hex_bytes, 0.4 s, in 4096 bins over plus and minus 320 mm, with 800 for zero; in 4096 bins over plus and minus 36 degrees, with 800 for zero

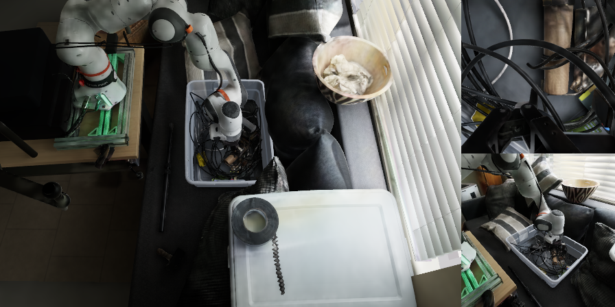R -8 1348 695, -1 100 -1, 73 0 -68, 60. Camera 1128, -1 89 45, 100 1 0

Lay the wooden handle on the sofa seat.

8087F58D7800800800504
